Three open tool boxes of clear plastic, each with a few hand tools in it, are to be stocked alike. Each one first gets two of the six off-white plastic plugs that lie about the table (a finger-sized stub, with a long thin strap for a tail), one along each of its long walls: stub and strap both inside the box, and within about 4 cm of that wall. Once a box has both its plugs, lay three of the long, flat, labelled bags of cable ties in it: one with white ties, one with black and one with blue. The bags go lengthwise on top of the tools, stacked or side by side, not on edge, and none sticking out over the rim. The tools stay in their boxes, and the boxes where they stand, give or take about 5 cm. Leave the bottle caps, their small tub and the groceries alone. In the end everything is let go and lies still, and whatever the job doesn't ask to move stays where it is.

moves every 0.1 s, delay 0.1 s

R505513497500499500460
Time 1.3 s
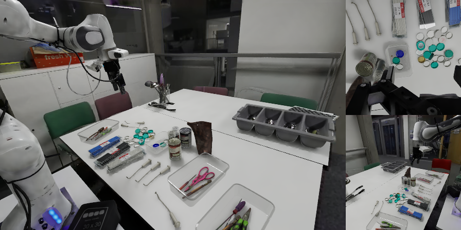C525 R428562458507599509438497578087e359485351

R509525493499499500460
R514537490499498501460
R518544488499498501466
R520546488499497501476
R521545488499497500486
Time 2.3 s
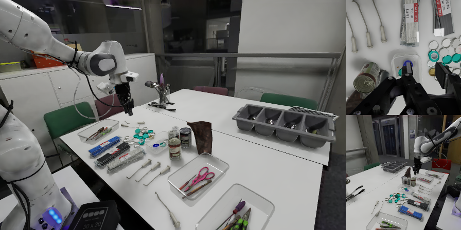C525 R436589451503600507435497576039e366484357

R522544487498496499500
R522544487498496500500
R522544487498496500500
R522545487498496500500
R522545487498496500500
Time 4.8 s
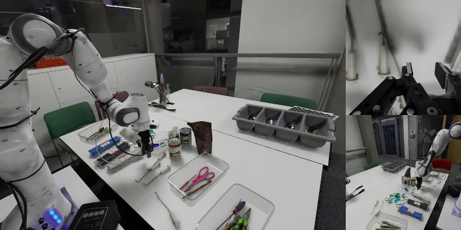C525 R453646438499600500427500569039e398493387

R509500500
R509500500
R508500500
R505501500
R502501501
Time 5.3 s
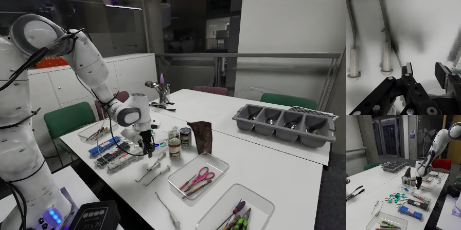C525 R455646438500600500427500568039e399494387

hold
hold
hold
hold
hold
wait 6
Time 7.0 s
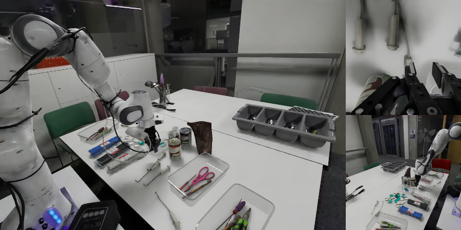C525 R464641443508599508421501561031e400494386

R513488508506496498500
R509492507505497499500
R507494506504498499500
R507495505504498499500
R505499504503498499500
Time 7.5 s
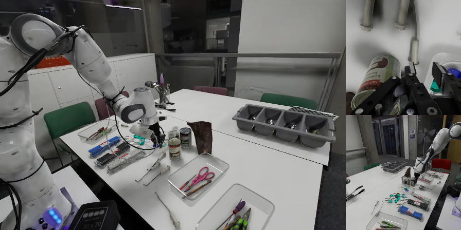C525 R470637446511598514418501557031e401494384

R504503504503498500500
R503504503
R502505502
R502504502
R501503502
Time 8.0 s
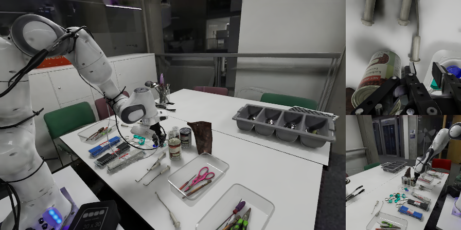C525 R471637447512598516416501555031e402494384

R501502502
R501502502
R501502501
hold
hold
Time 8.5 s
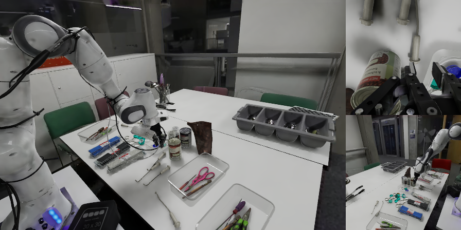C525 R471637447511598517416500555031e402494384

hold
hold
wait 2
R499502499500501499500
R498504497
R497507495500502500500
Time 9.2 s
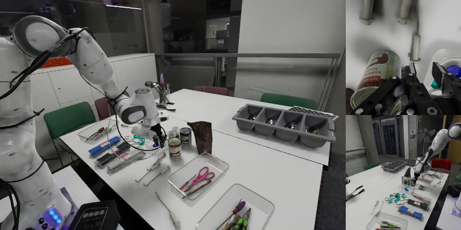C525 R471638447511598518416500555031e403495385

R496509493
R495509492
R494509492500502500500
R494508492
R494508493500502500500
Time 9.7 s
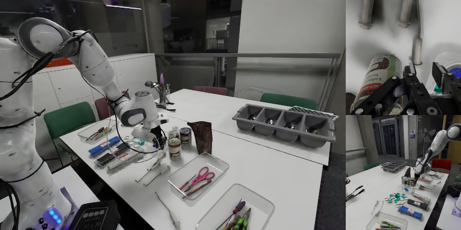C525 R471641446512598518418500557031e404496386

R495509494
R495510495
R496510496499502500500
R496511496
R496510496
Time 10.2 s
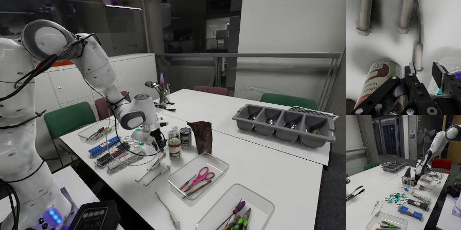C525 R471644445512598517418499558031e406497387

R497509497
R497509497
R497509498
R498510498
R498510498
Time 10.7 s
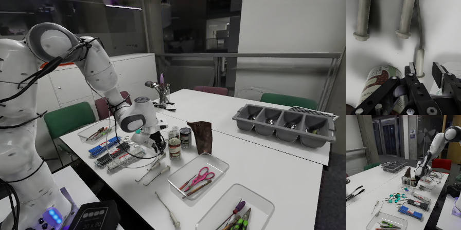C525 R470647445512598517418500558031e408498388

R498511499
R498511500
R499510500
R499509501
R500509501
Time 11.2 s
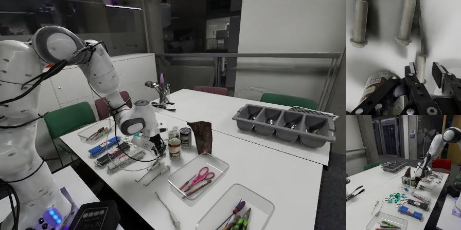C525 R470651444512598517419500558031e410500389

R500507502
R500507502
R499507502
R499507502
R499507501
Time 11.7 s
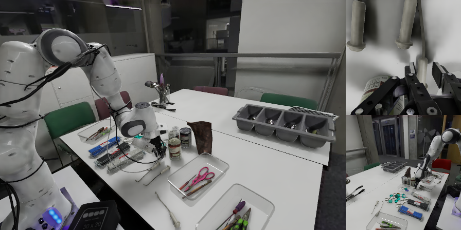C525 R470654444512598517419500558031e412502390

R500505501
R500503501
hold
hold
hold
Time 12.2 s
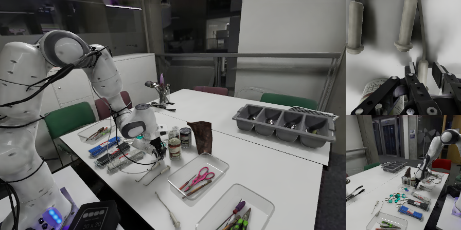C525 R470655444512598517419500558031e413503391

hold
R499500501500501499468
R499500501500501500468
R499500501500501500471
R499500500500500500482
R499500500500500500486
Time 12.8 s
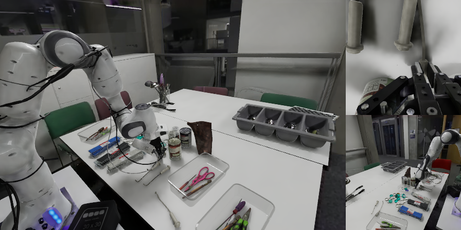C525 R470655444512598517419500559014e413503391

R499500500500500500486
R499484500500500500486
R499468500
R499448499
R497432497
R495422494
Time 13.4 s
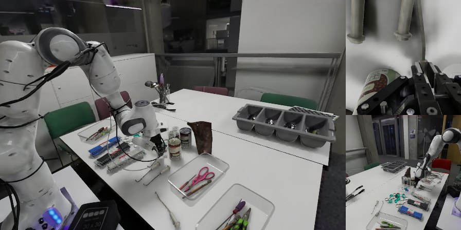C525 R471649446513597518420500559014e409500389

R493419490
R497427482499502502490
R503436477499503503490
R513452471500505504490
R522464468501505505490
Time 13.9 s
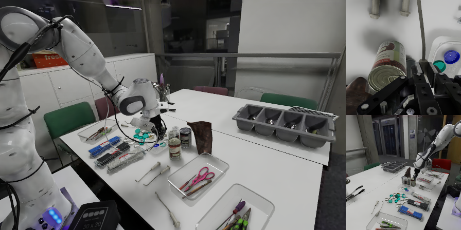C525 R474624446513597519421499561014e395490379

R529475468502506506490
R534482470503505506490
R537487472504504506490
R538490475504504506490
R539495476504504506490
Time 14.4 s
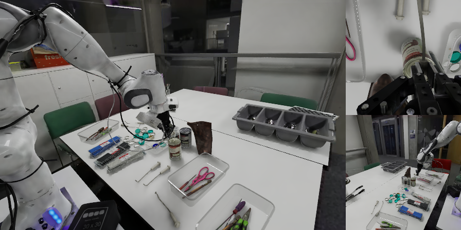C525 R486615434511597520427495568014e394488374

R540498477504504507490
R541501478505504507490
R542502478505504507490
R543504479506504506490
R543505479506504506490
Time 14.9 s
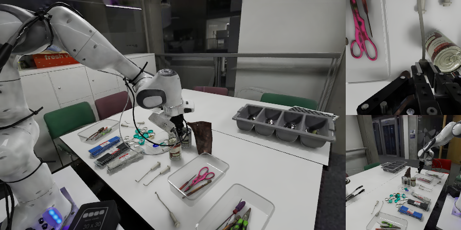C525 R501614424508597523434488574014e402491374

R543509480506504506490
R542513481506504505490
R540520484506504505490
R535525487506503505490
R526521493505502504490
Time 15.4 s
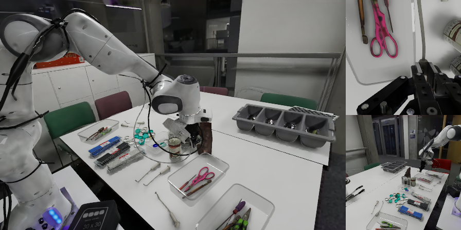C525 R516619415506596527441482579014e412497374

R518521497505501503490
R512518501505500503490
R509516502505500502490
R509514502505500502490
R508509502504499501490
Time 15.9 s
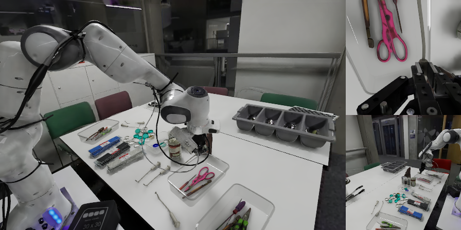C525 R521628413504596529445478581014e420502375

R506507502504499500490
R505506503504499500490
R504506504504499500490
R504506504504499500490
R505507504504500499490
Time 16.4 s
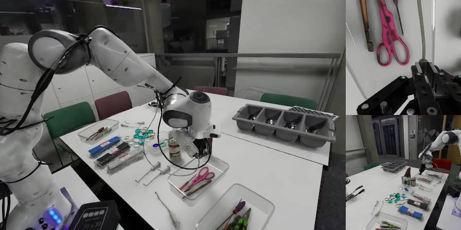C525 R521632413503595530446476581014e423505376

R505506503504500499490
R505503502503499499490
R504500502503499499490
R505498502503499499490
R505497502503499499490
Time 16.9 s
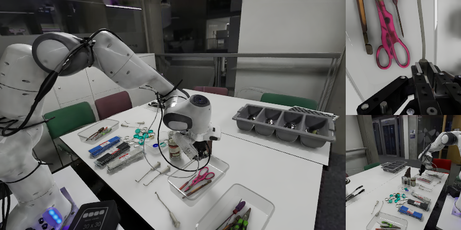C525 R521635414503595530447476581014e424506376

R504497502503499499490
R504497501503499499490
R502499500
hold
hold
